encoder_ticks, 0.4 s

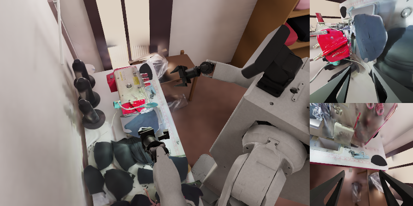R joints 10 -39 9 107 6 -15 32, 541 -239 149, 68 49 -55, 73 -53 44, 80. L joints -16 41 -18 -128 -64 8 43, 443 157 191, 72 -33 -61, -52 33 -79, 48. Camera 122 468 1191, 33 -41 -85, -78 -63 0
2161,1606,2152,3269,2117,1872,2414,80,1863,2510,1838,594,1314,2138,2534,48

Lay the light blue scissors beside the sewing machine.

2006,1538,2263,3164,2195,1981,2547,77,1863,2510,1838,594,1314,2138,2534,50
